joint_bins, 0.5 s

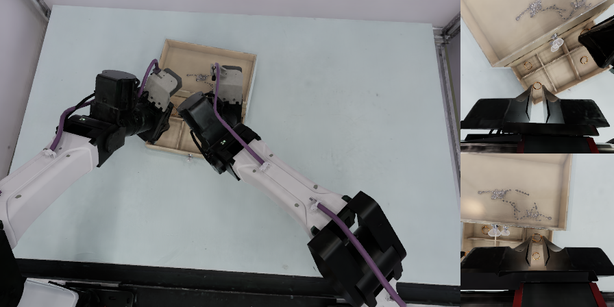R joints 46 130 99 -20 36 35, 443 27 62, 77 -5 -63, -5 -100 3, 22. L joints -13 104 64 -13 14 18, 413 178 68, 53 -37 -76, -58 -81 0, 19. Camera 147 1 753, 28 2 -96, 6 -100 0

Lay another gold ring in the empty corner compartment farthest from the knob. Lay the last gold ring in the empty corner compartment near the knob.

128 133 125 136 128 128 33 128 133 121 141 128 126 42
